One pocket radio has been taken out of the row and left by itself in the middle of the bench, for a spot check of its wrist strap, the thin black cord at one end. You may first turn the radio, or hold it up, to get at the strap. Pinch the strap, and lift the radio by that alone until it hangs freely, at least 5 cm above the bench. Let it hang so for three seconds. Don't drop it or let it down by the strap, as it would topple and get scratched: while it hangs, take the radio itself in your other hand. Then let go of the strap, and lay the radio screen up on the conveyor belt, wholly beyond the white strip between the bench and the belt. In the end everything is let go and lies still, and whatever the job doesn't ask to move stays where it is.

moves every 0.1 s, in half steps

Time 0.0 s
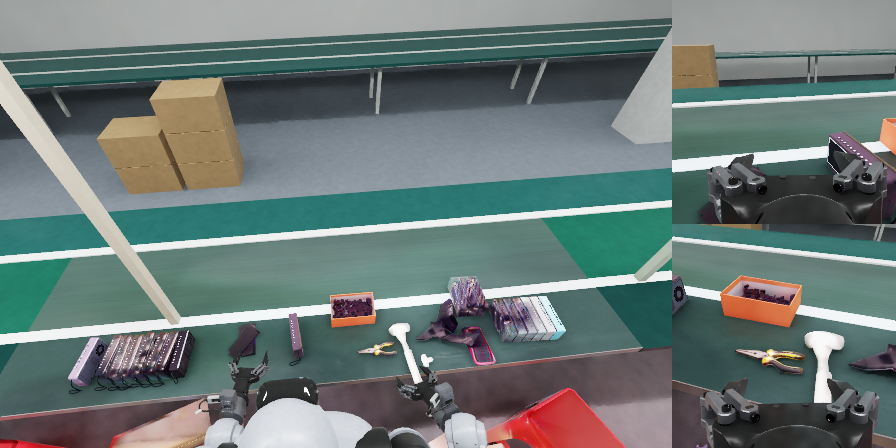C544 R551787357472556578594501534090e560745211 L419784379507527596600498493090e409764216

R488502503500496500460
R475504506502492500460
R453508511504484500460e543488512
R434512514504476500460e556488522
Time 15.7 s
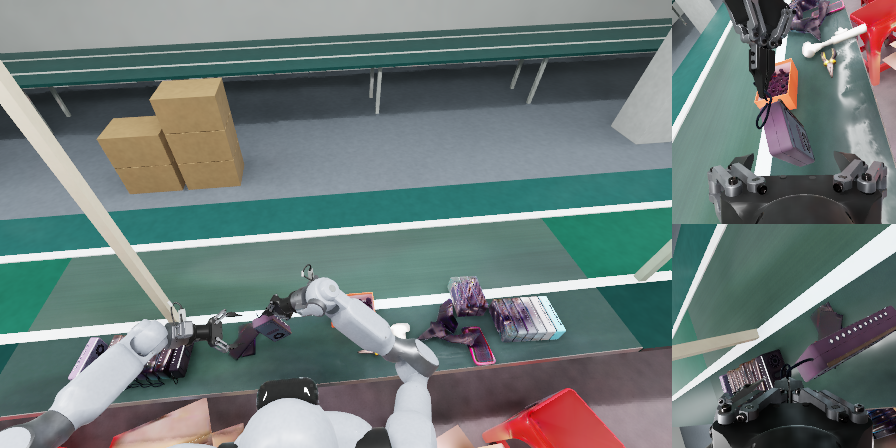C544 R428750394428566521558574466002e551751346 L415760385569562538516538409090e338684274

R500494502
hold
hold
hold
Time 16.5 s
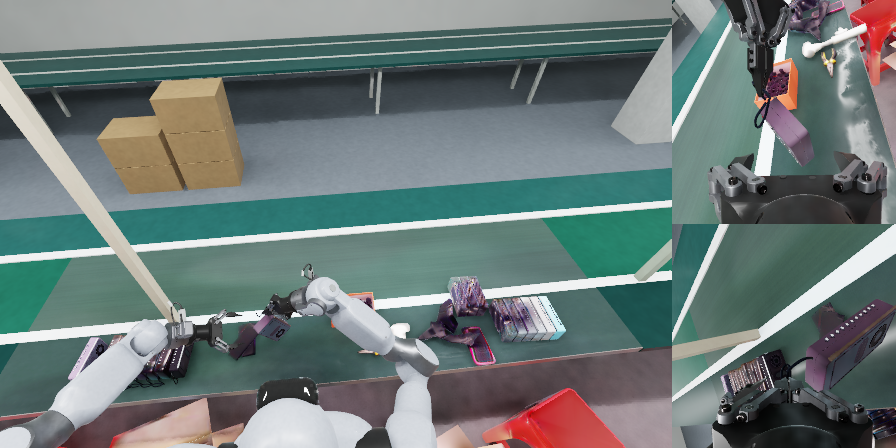C544 R428750394428566521558574466002e551751346 L415760385569562538516538409090e338684274

hold
hold
hold
hold
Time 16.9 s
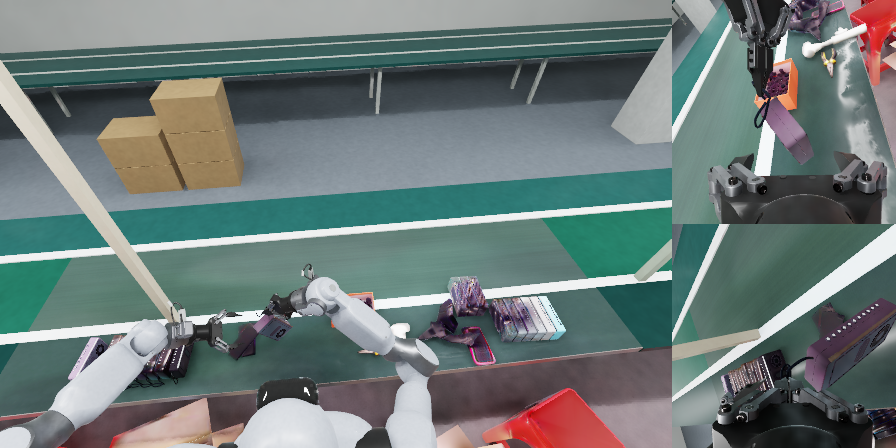C544 R428750394428566521558574466002e551751346 L415760385569562538516538409090e338684274

hold
hold
hold
hold
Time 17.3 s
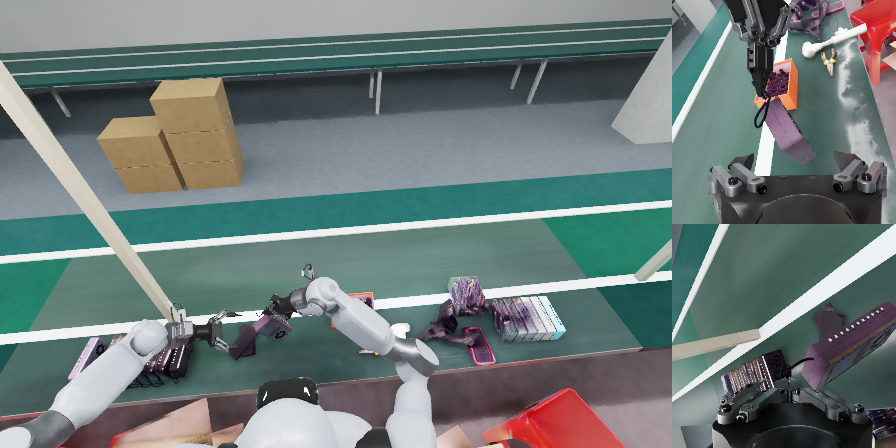C544 R428750394428566521558574466002e551751346 L415760385569562538516538409090e338684274

hold
hold
hold
hold
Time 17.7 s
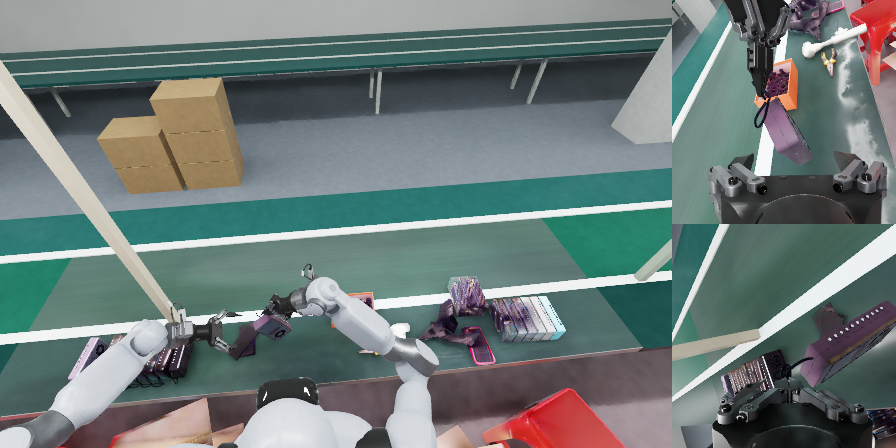C544 R428750394428566521558574466002e551751346 L415760385569562538516538409090e338684274

hold
hold
hold
hold
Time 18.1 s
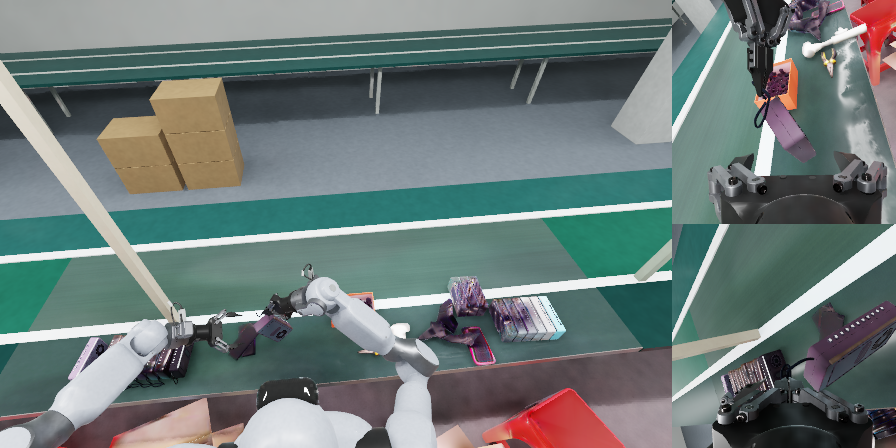C544 R428750394428566521558574466002e551751346 L415760385569562538516538409090e338684274

hold
hold
hold
hold
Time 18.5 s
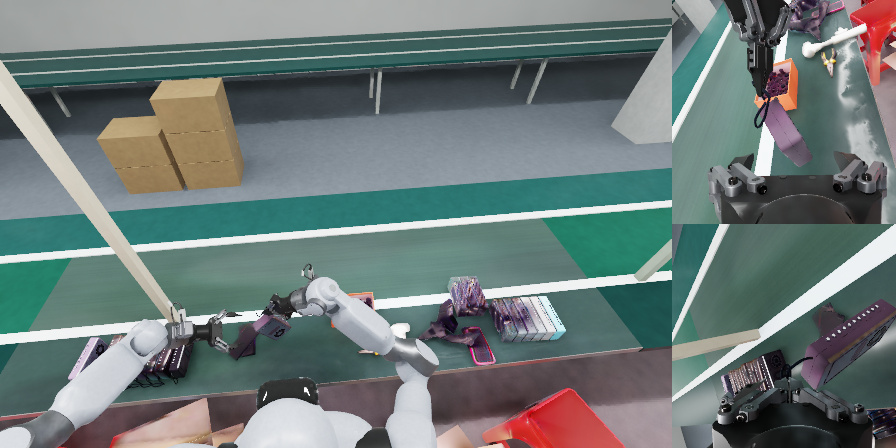C544 R428750394428566521558574466002e551751346 L415760385569562538516538409090e338684274

hold
hold
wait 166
R500500498
L500502500500502500500
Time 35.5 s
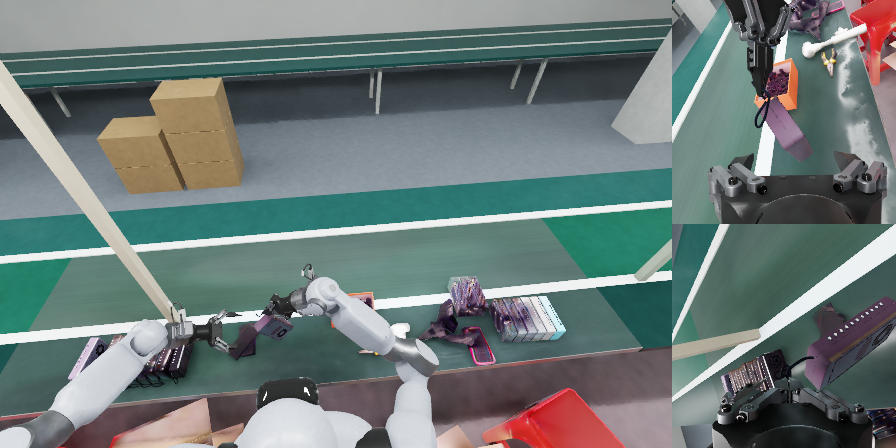C544 R428749394428566521558574467002e551751346 L415760384569562538516538409090e338684275

R501500494502496498499 L502502500500506500500
R501502490502494498499 L500502500500510500500
R501500486502492500499 L500502500500512502500
R501500486502492500499 L500504500500514502500
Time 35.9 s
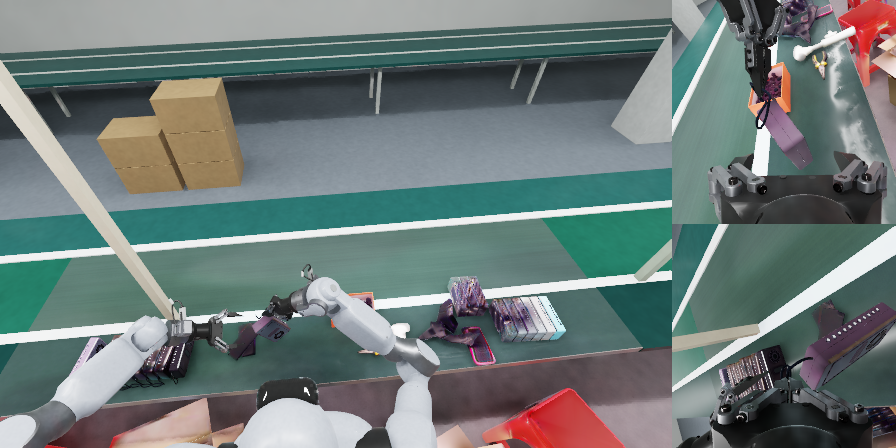C544 R428749392427566519560574470002e552750346 L415761384571562533510538408090e339680279

R502502484502490500499 L502502500500518502500
R502502480502488500499 L500504500500520504500
R502502478504486500499 L502504500502524504500
R502502476504486502499 L502504500500524502500
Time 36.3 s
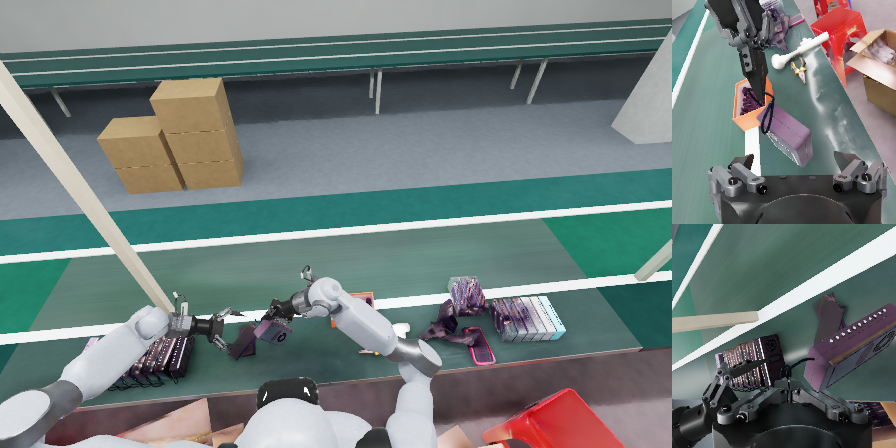C544 R428750389426566515562575477002e553750345 L416761383574563523496539408090e342675287

R502500476504486502499 L500506500500524504500
R504500478504486500499 L500506500502524504500
R502500478504484500499 L504504500500524502500e510510543
R504500478504484502499 L502506502500526502500e508518543
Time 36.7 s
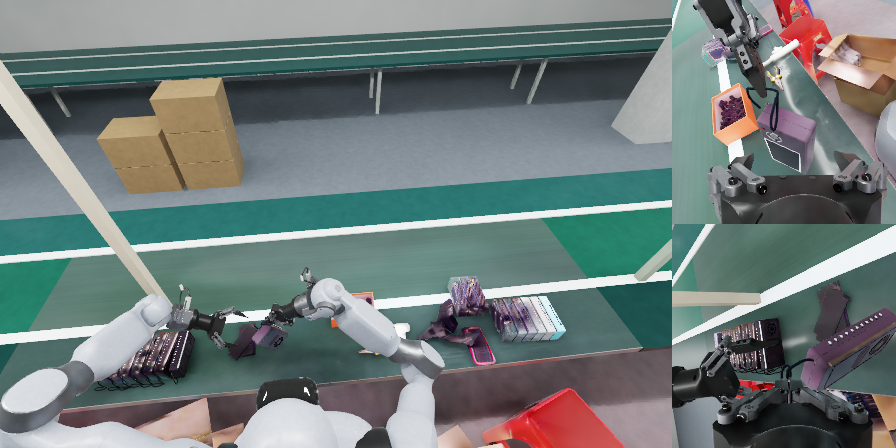C544 R429750383424564507563576488002e555751344 L416762382576564508477538411090e345673298

R504500480502486502499e501508494 L504504504502526502500
R504502480502488500499e499506494 L504502504502524504500
R499502486502492500499 L502502502500514502500e502520518
R499500486502492500499 L502502502500512502500e497530514
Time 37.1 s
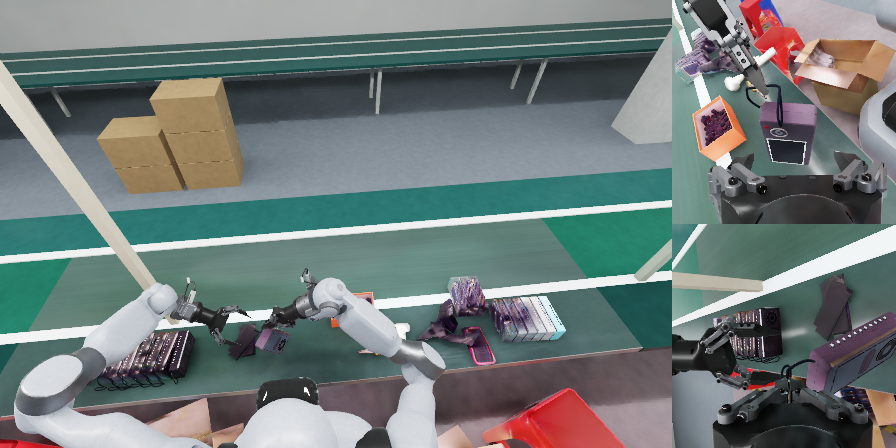C544 R429750380423564503564577494002e555751344 L417762382575566497463538415090e347675305

R500500484502490502499 L502504500500514500500
R501502486500492500499 L506500503502514500500
R501502488500494500499 L504502502502512500500
R501502490502494500499 L502502500500512500500e499528514
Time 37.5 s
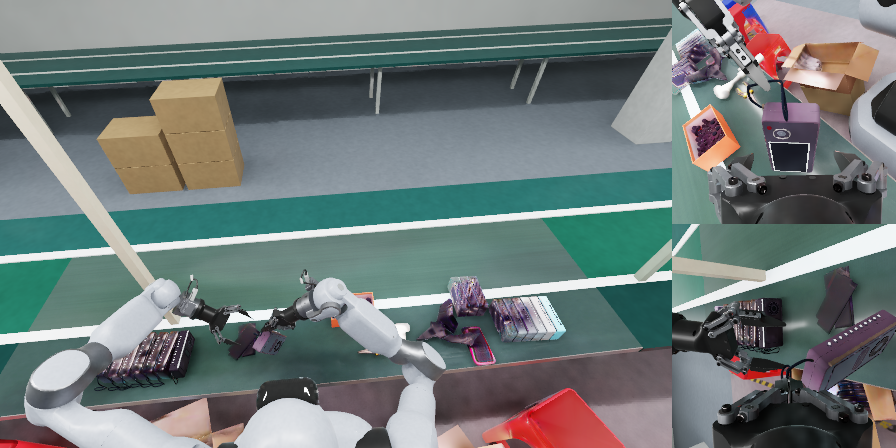C544 R430750377423564499564577498002e556751344 L417763382574566490455538419090e348677309

R501502492502494500499 L502502500500510502500e495532508
R501502490500494500499e512490503 L504500504502508500500
R501502490500494500499e514488503 L504500502500508500500
R501502494 L504502500500506500500
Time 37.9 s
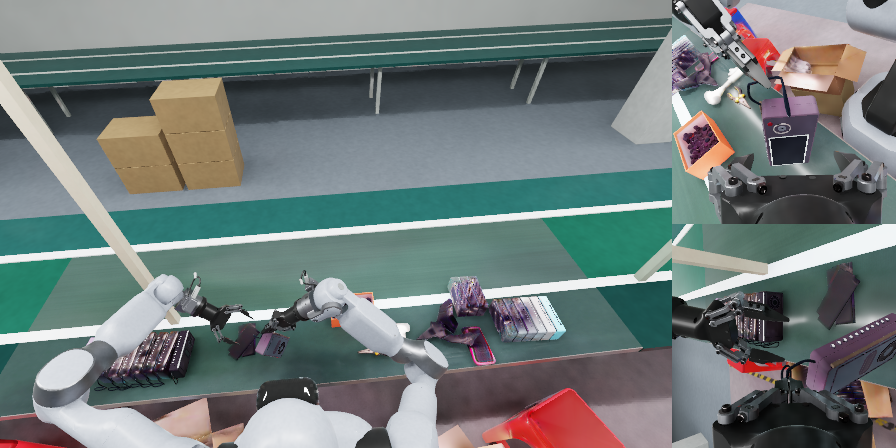C544 R430750375423563497563577502002e557750344 L418763382573567486450538422090e348681310

R498502496 L502500500500506500500e498520504
L500502500
L502500504
hold
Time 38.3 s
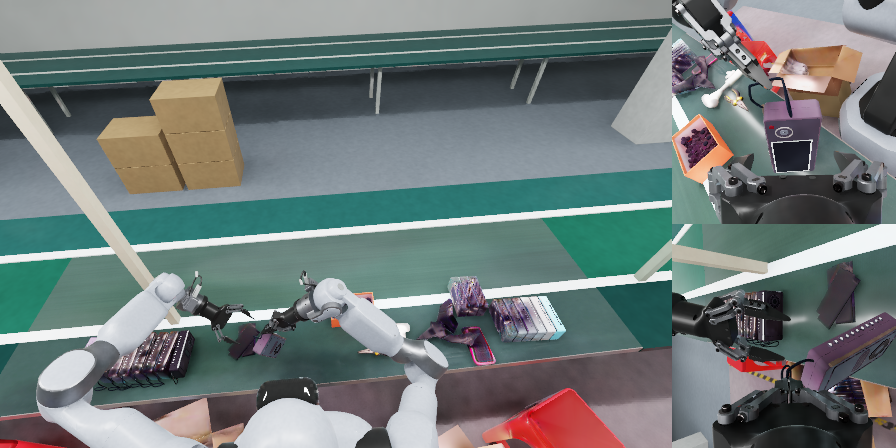C544 R430750375423563497563577502002e557750344 L418763382573567484449537423090e348683311

hold
hold
hold
hold
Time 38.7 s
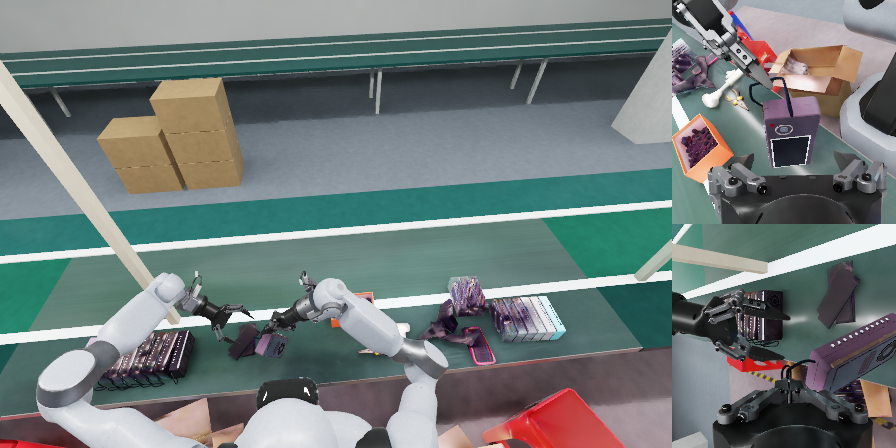C544 R430750375423564496563577502002e557750344 L418763382573567484449538423090e348683311

hold
hold
hold
hold
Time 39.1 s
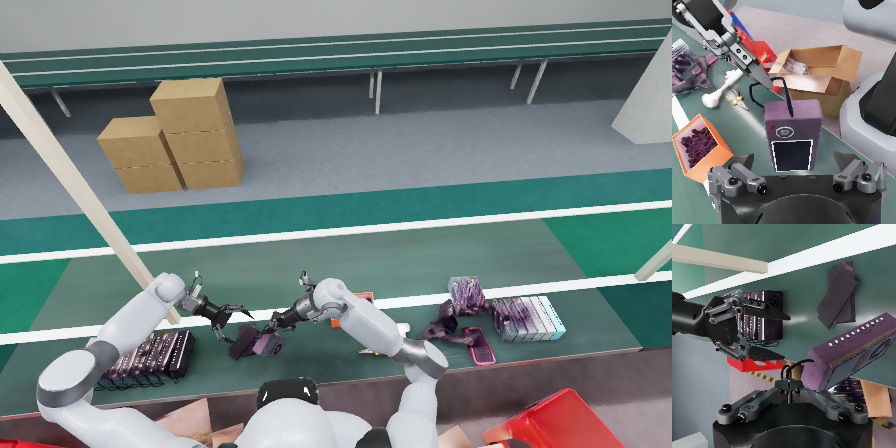C544 R430750375423563496563577502002e557750344 L418763382573567484449538423090e348683311

hold
hold
hold
hold
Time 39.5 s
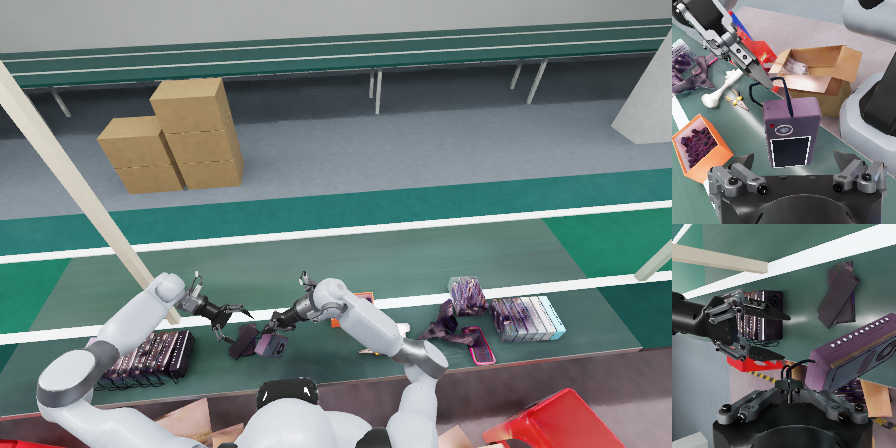C544 R430750375423563496563577502002e557750344 L418763382573567484449538423090e348683311

hold
hold
hold
hold
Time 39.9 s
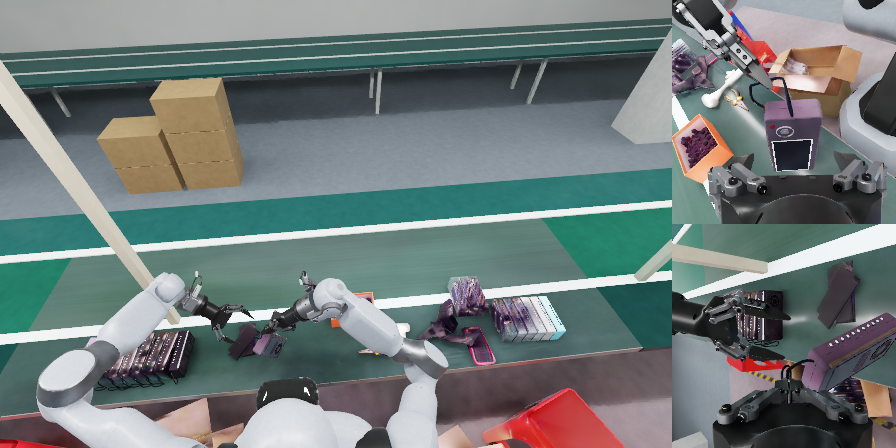C544 R430750375423563496563577502002e557750344 L418763382573567484449538423090e348683311

hold
hold
hold
hold
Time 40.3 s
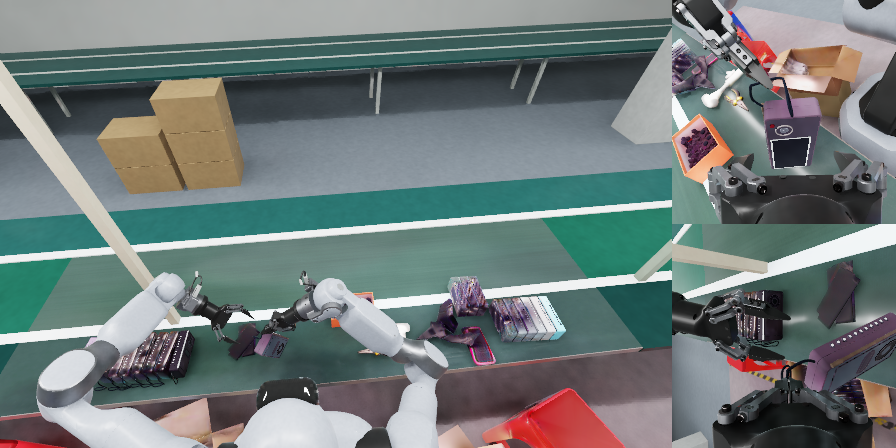C544 R430750375423563496563577502002e557750344 L418763382573567484449538423090e348683311

hold
hold
hold
hold
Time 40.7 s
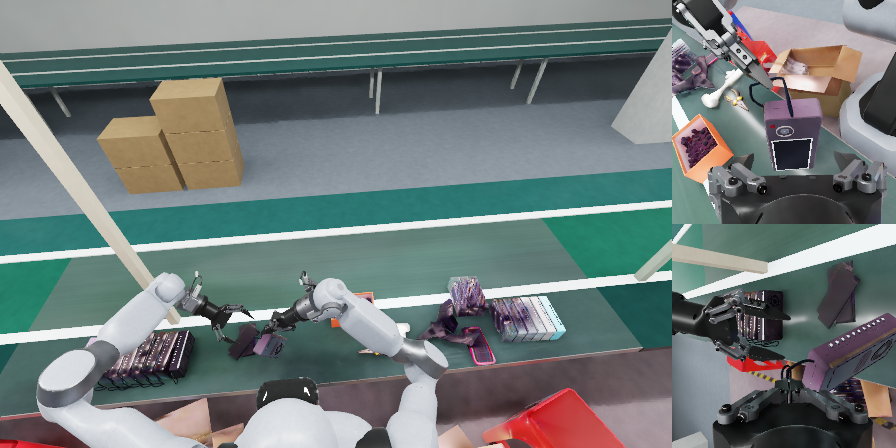C544 R430750375423563496563577502002e557750344 L418763382573567484449538423090e348683311

hold
hold
hold
hold
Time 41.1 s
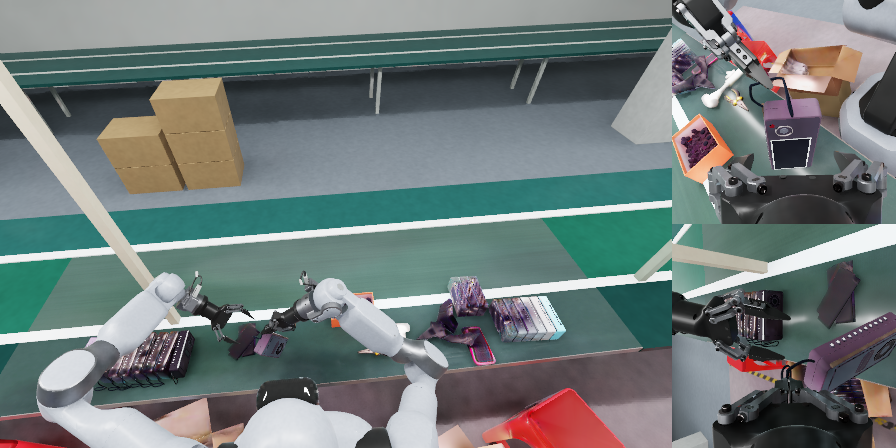C544 R430750375423563496563577502002e557750344 L418763382573567484449538423090e348683311

hold
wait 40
L504508498500498498500
L511514495
L523526488498494496500
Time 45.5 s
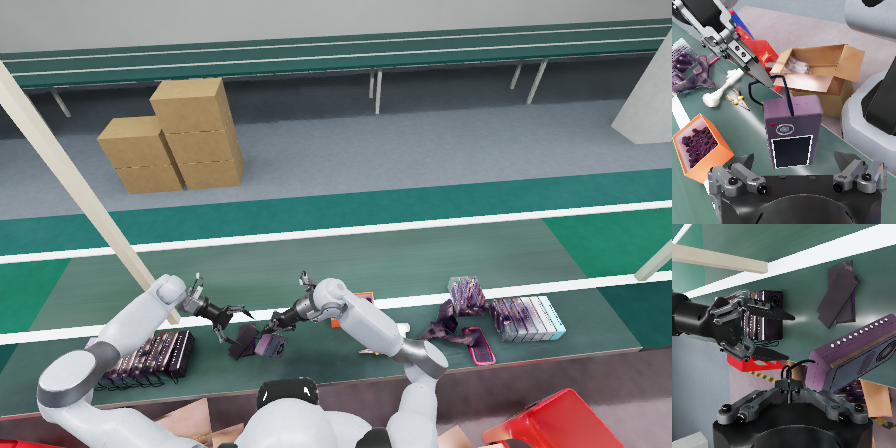C544 R430750375423563496563577502002e557750344 L420765382574566486450539422090e348685311

L534534485499492494500e487530487
L534538481496494496500e489536489
L536530485
L533524491
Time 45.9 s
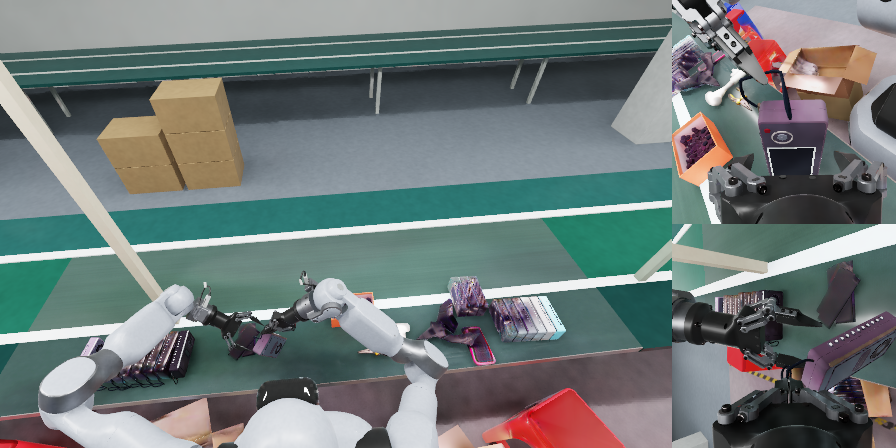C544 R430750375423563496563577502002e557750344 L425771380575564488454539420090e346689310

L529524491
L529522493e500524502
L525520492e498528500
L519512494
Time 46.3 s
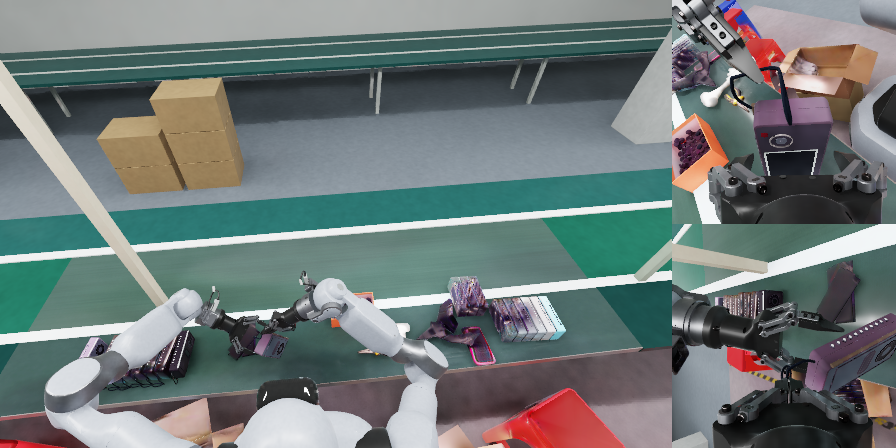C544 R430750375423563496563577502002e557750344 L431776378575564487453538420090e347693311

L514510497
L512508497
L513510495
L512510497e498522498
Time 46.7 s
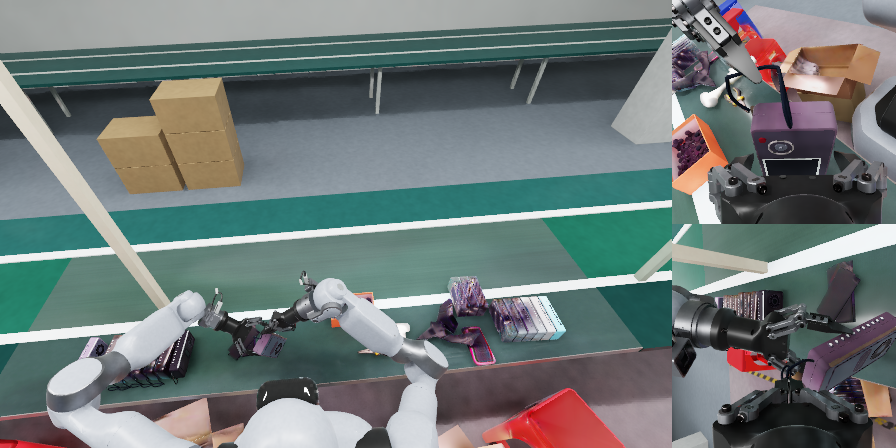C544 R430750375423563496563577502002e557750344 L433778378575564487454539420090e347694311

L508506497e496524496
L508502499
L506506499
L504504498
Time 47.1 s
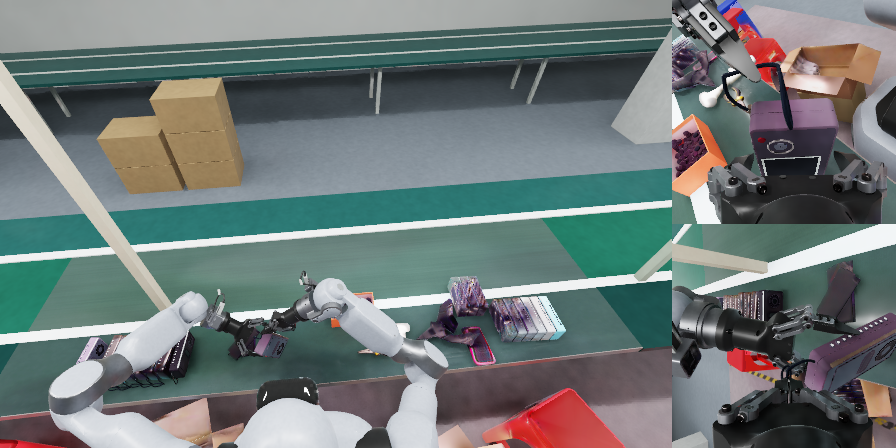C544 R430750375423563496563577502002e557750344 L435779378576564487454539420090e346697311

L504502498
hold
hold
hold
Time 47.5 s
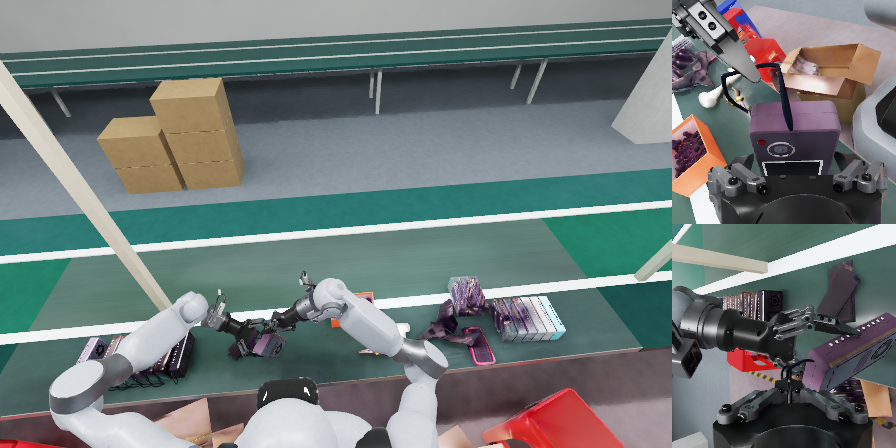C544 R430750375423563496563577502002e557750344 L435779378576564487454539420090e347697311

L500500498500500500460
L500500498500500500460
L500500500500500500460
L500500500500500500460
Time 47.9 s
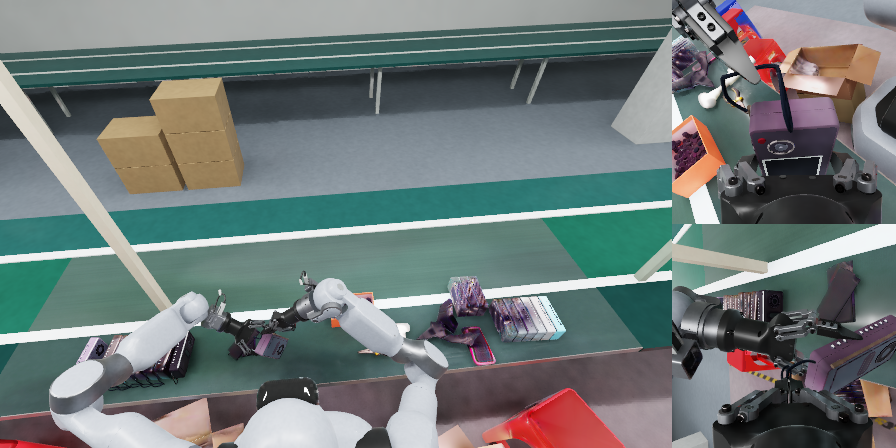C544 R430750375423563496563577502002e557750344 L435779378576564487454539420078e347697311

L500500500500500500460
L500500500500500500460
hold
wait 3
R502500500500498500539
